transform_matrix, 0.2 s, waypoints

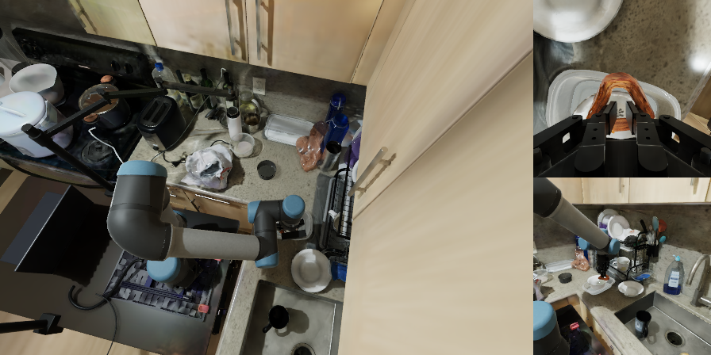R 428 -259 138, 0 0 -100, -75 66 0, 15. Camera 144 -368 1198, 35 28 -89, 64 -77 1
matrix: -0.664 -0.747 0.003 0.428 -0.747 0.664 0.000 -0.259 -0.002 -0.002 -1.000 0.138; gripper: 0.015

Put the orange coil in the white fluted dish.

matrix: -0.657 -0.754 0.004 0.393 -0.754 0.657 0.000 -0.325 -0.003 -0.003 -1.000 0.128
